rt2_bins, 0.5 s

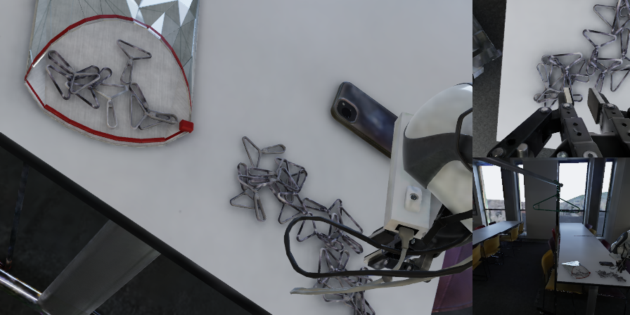R 483 -378 81, 1 0 -100, 88 -47 1, 24. Camera 302 210 696, 38 -52 -76, -22 -85 47

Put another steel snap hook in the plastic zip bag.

0 124 119 128 129 128 131 186
